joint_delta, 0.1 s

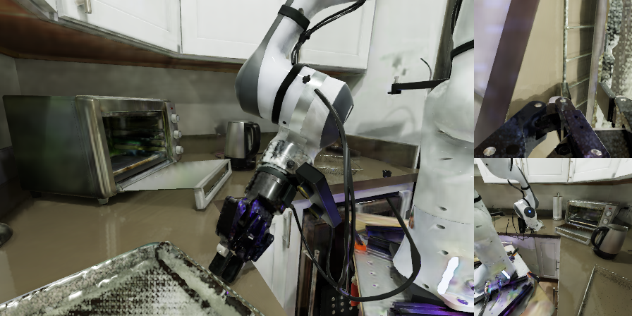R joints -4 -5 33 -160 120 146 -60, 352 257 26, 29 68 -68, 26 63 74, 33. Camera 228 525 264, 35 -91 -23, -93 -37 1

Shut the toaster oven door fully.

R502452488467463494546499
